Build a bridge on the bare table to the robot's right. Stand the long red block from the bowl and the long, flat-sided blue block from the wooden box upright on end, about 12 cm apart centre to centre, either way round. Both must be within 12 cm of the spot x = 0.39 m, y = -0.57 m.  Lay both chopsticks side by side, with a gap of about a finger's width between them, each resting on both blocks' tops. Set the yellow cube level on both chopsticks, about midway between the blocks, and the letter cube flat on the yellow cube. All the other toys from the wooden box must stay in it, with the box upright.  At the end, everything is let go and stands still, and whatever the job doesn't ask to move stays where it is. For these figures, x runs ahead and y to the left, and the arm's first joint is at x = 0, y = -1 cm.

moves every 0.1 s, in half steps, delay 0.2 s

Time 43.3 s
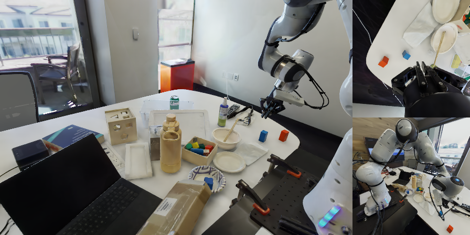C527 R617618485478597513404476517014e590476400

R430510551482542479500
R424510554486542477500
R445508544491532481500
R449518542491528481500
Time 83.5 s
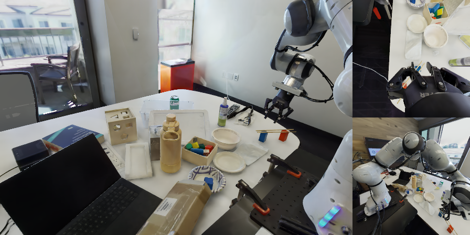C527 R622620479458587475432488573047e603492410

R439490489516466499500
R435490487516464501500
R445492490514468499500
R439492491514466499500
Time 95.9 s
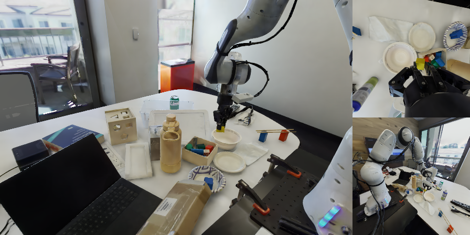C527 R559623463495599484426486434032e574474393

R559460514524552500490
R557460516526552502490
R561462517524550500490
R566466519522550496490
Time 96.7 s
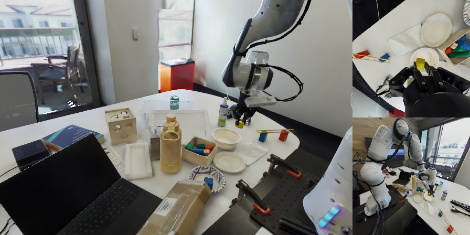C527 R584619468500600509402502479032e578468390

R554486530511538489490
R544492529509532489490
R555496532511534487490
R563498537511538485490
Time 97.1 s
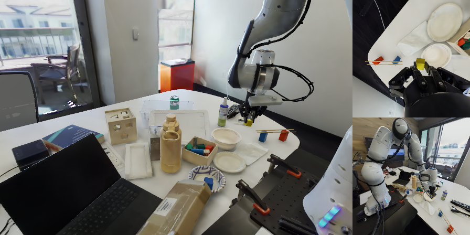C527 R594617470507599513400507498032e576468389

R551498536509532487490
R555498544511534485490
R560498550511536485490
R548498549511530487490e463540515
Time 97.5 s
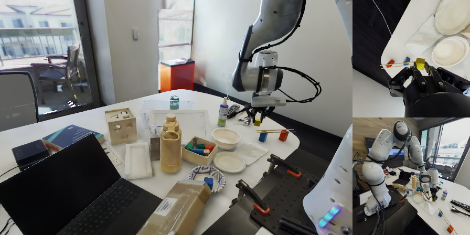C527 R605617471516598514402514517032e573471390

R554498550511532487490
R562498551511536485490
R550496548509530487490
R556498548507532485490
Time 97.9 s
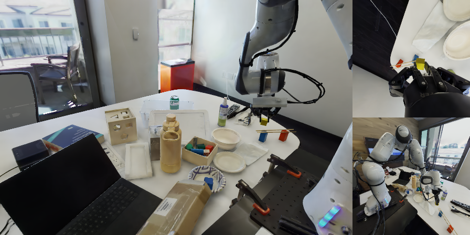C527 R616618474525596515408519534032e569475392

R558500548507536485490
R546500545505530488490
R550512548505530488490
R548520549505530490490
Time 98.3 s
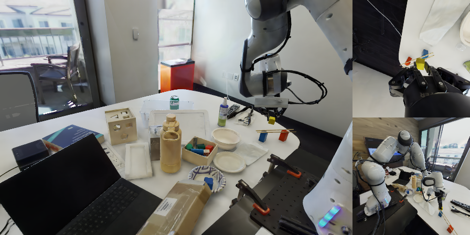C527 R627618477535593513417524551032e565482395

R536520545505526492490
R525530544504518494490
R513536543502512496490
R507538542502508500490
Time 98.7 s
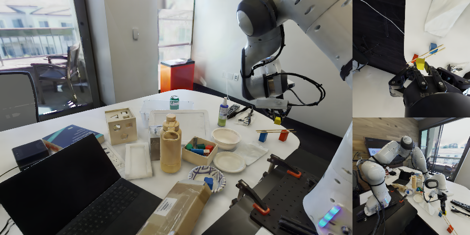C527 R636620480542590510427527563032e562490398

R503534540502506500490
R497532536
R490522533
R484520533
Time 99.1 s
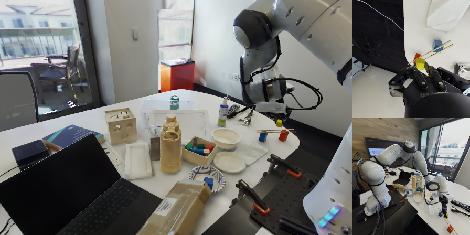C527 R640625482546589509431529566032e561497401

R482518531500502506490
R482518531500502506490
R484520531500500506490
R484522529500500506490
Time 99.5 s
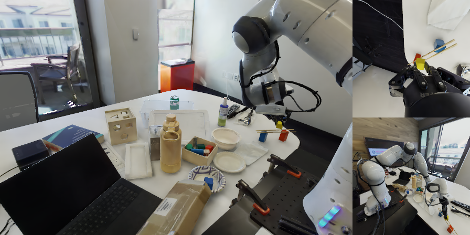C527 R642627483546588508432530567032e562499402

R482516529500500506490
R480510528500500506490
R478506528502500506490
R478504528502500506490
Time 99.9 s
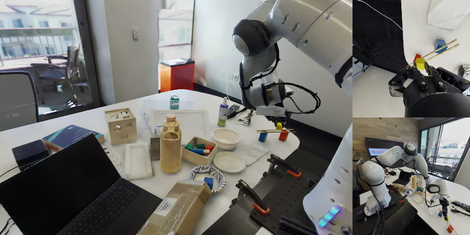C527 R642630483546588508432530567032e562501404

R478504526502500506490
R478502526502500506490
R482502521
R489502513
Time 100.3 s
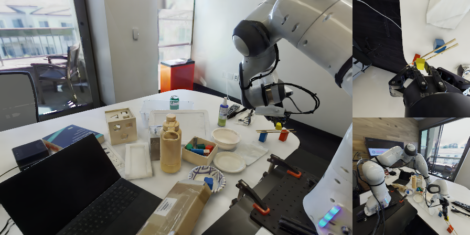C527 R642630484546588509432529567032e563502404

R496502506
hold
hold
hold
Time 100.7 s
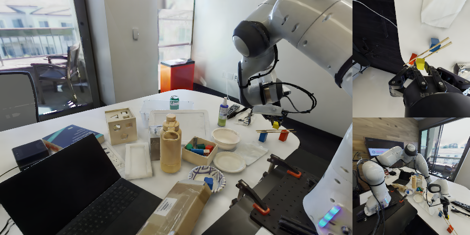C527 R640630487544589509431527568032e563502404

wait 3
R498500498498500502490
R498502498496500504490
R500508500493500509490
R500510502493502511490
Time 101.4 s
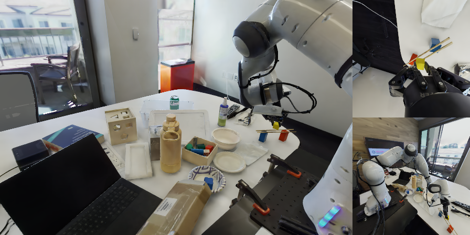C527 R640631486544589509431527568032e563502405

R500514504493504513490
R500514506493504513490
R498514504495502510490
R498512504497500508490
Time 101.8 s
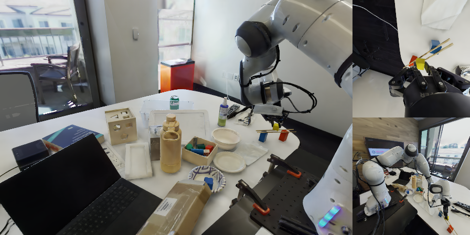C527 R640633486540591504431527567032e566503406

R496508502
R496506500
R496502500
hold
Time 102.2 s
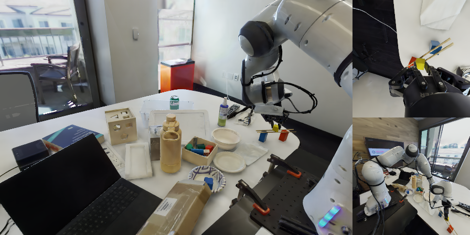C527 R640635487537593503431526567032e569503407

hold
hold
hold
hold
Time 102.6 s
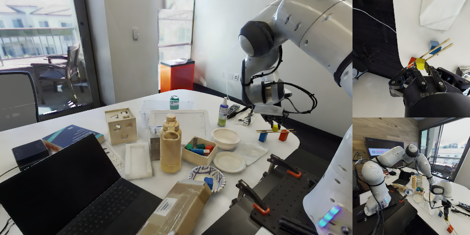C527 R640635487537593503430526567032e569503407

hold
hold
hold
hold
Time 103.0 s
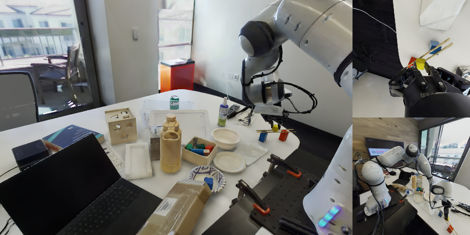C527 R640635487537593503430526567032e569503407

hold
R498500498500502500528
R498500498500502500528
R498500498500500500528
